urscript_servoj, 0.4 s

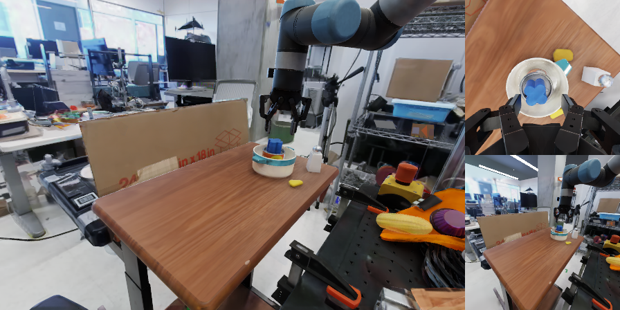R joints -207 -69 107 -127 -90 22, 561 -135 121, 0 0 -100, -75 -66 0, 58. Camera 256 416 282, 60 -70 -38, -74 -67 7
servoj([-3.6128, -1.2020, 1.8615, -2.2227, -1.5711, 0.3772])
rq_move(82)

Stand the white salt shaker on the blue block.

servoj([-3.6134, -1.2028, 1.8587, -2.2223, -1.5706, 0.3710])
